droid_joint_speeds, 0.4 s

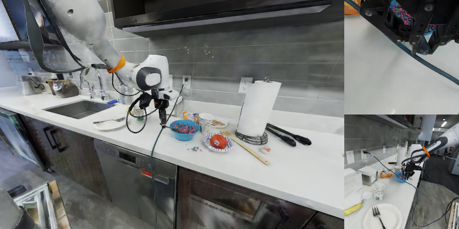R joints -1 5 1 -128 3 139 37, 564 8 93, 10 3 -99, -63 -77 -9, 24. Camera 165 -393 402, 70 59 -40, 65 -76 1

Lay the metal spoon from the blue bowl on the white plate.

[-0.02, 0.03, -0.01, 0.12, 0.10, -0.17, -0.09, 1.00]
